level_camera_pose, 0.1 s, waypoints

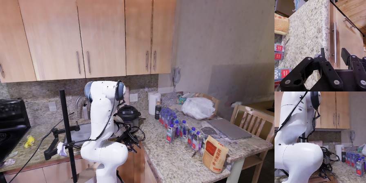R 4 755 858, 72 61 -34, -69 68 -24, 42. Camera 836, 0 29 96, 100 0 0
R501689465572561466431568476042

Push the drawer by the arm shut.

R498690463568565467427564476042
